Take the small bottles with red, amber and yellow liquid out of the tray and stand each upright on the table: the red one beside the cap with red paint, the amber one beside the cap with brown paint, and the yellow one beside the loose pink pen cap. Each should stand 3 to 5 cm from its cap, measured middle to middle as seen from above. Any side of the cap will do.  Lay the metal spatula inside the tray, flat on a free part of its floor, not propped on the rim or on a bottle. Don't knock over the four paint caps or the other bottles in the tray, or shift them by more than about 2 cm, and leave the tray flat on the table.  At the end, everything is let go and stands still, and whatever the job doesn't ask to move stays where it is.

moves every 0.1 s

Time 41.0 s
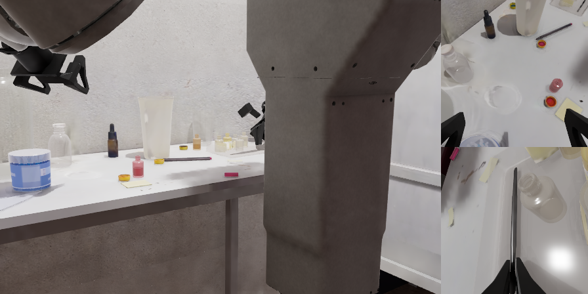C510 R531556572466555424450558564005e632486554 L423509480525562574595500467089e471482351

R502498503
R502499503
hold
hold
hold
R500499500500500500514
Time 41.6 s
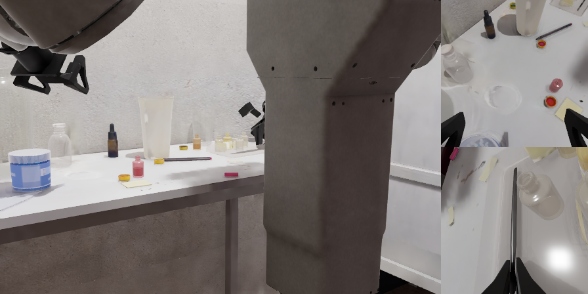C510 R532556573466556424450558565006e632486554 L423509480525562574595500467089e471482351

R500499500500500500513
R500499500500500500511
R500499500
R498490503e502490509
R496482505e503486512
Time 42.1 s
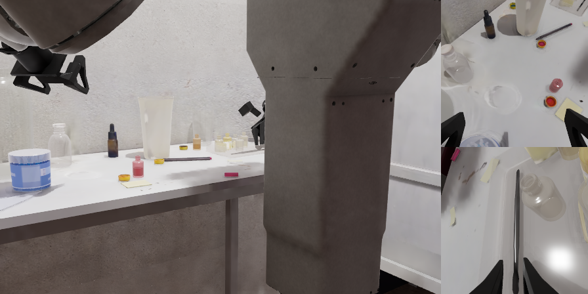C510 R532554572467556424450558564017e633484556 L423509480525562574595500467089e471482351

R497462508502501500500
R497448507504502502500
R497451503510502504500
R496463503515503505500
R488477500517503505500
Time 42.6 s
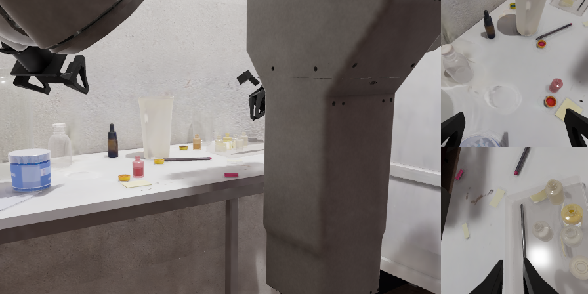C510 R527532577459566437450542576017e641476559 L423509480525562574595500467089e471482351

R482489496516503505500
R476498496515504505500
R473500495515503506500
R471502496515503506500
R473503496513502505500
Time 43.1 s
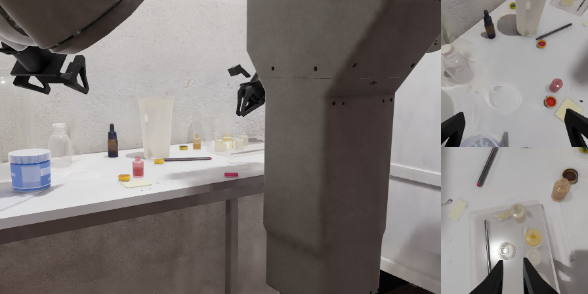C510 R516532579448577462454512588017e643476557 L423509480525562574595500467089e471482351

R479503496509502504500
R484506496505501503500
R488509496503501501500
R489508498503501501500
R490506497
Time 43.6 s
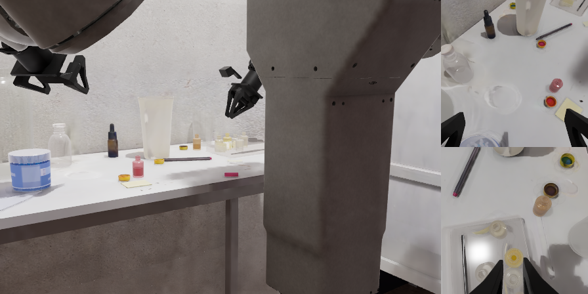C510 R508533579444578471456501590017e640479556 L423509480525562574595500467089e471482351

R493507497501500501500
R495508498
R497509498
R498510497
R498508497
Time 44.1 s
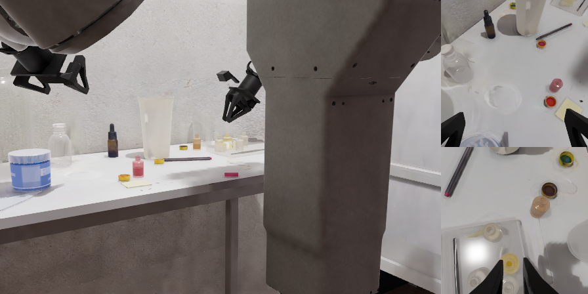C510 R507536580444578473456500590017e638481556 L423509480525562574595500467089e471482351

R498505496
R499503497
R499502497
R500502497
R500502497
R500502498
R500501499
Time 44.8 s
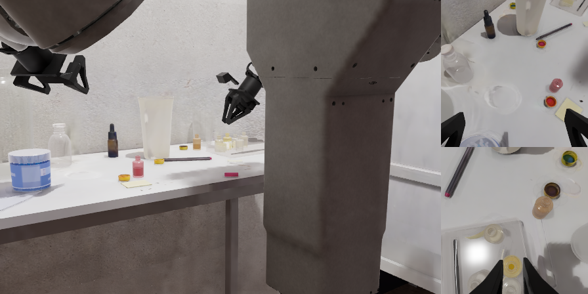C510 R506537579444578472456500590017e638482556 L423509480525562574595500467089e471482351

hold
hold
R501507500500500500515
R502513499500500500515
R502511499500500499508
R501511498
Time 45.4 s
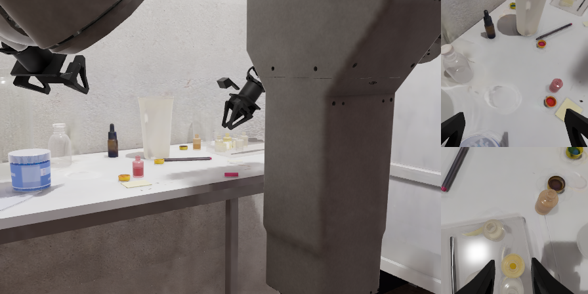C510 R507542578444578472456500590031e638483555 L423509480525562574595500467089e471482351

R500509500
R500509500
R501508500
R500506501
R500506500
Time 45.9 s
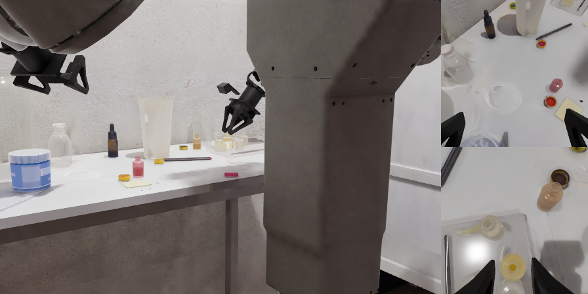C510 R507545579444578472456500590031e637484554 L423509480525562574595500467089e471482351

R500507500
R500507500
R500505499
hold
hold
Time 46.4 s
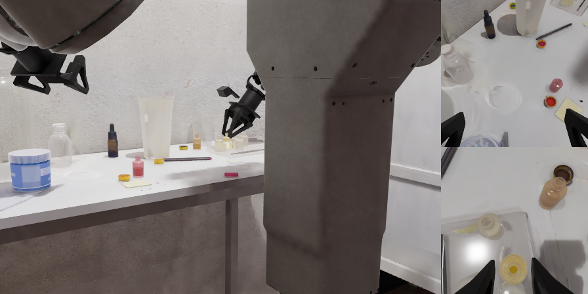C510 R507547578444578472456500590031e636484554 L423509480525562574595500467089e471482351

hold
hold
R500498501500500501468
R500497501500500501468
R501499500500500500483
R502501500500500499489
